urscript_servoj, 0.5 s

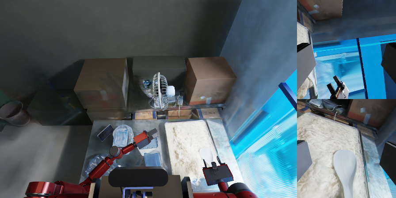R joints 51 -92 78 116 -51 -15 -153, 283 -436 217, 92 -1 -39, 12 -95 30, 78. L joints -93 -108 135 -85 -76 18 -1, 442 -74 299, 46 -88 15, -15 9 99, 78. Camera -58 -27 1274, 63 0 -77, -1 -100 0
servoj([0.8905, -1.6055, 1.3623, 2.0194, -0.8959, -0.2554, -2.6780]) # right
rq_move(1) # right
servoj([-1.6212, -1.8849, 2.3497, -1.4875, -1.3293, 0.3104, -0.0141]) # left
rq_move(1) # left

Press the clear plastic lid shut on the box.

servoj([-1.8055, -1.9349, 2.3303, -1.3132, -0.8539, 0.6556, -0.5145]) # left
rq_move(0) # left
